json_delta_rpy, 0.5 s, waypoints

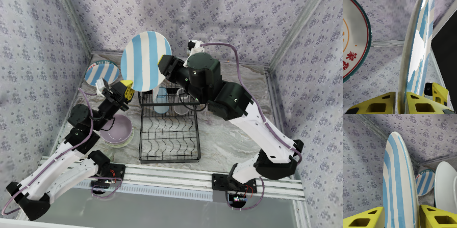R 243 26 495, 75 62 -21, 33 -63 -70, 28. L 215 150 402, 76 -58 29, -20 22 95, 5. Camera -195 -22 947, 49 3 -87, 9 -100 1

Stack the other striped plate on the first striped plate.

{"right": {"position": {"x": -42.7, "y": -35.4, "z": 5.5}, "rotation": {"roll": -1.4, "pitch": 0.4, "yaw": 0.6}, "grip": 0.33}, "left": {"position": {"x": 59.1, "y": 33.7, "z": 11.5}, "rotation": {"roll": -1.3, "pitch": 7.1, "yaw": 10.0}, "grip": 0.00}}
